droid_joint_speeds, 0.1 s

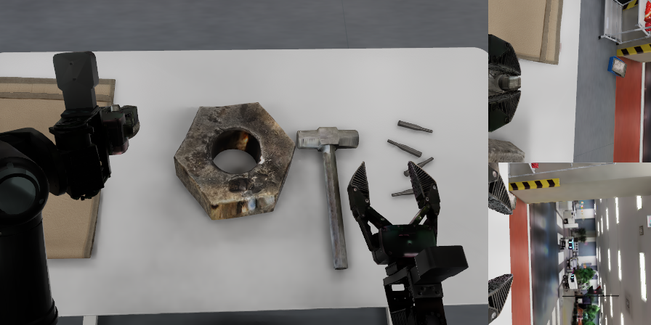R joints 30 -8 -2 -123 -11 -2 -1, 454 -254 203, 100 3 0, 3 -100 -4, 75. L joints -24 7 1 -113 57 84 53, 571 202 169, 71 4 -70, 6 -100 1, 20. Camera 149 -4 864, 42 -3 -91, -2 -100 2

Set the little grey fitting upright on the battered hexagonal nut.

[-0.27, -0.33, -0.23, 0.25, -0.29, 0.36, 0.35, 0.63, 0.08, -0.15, -0.21, -0.10, 0.08, -0.01, 0.24, 1.00]
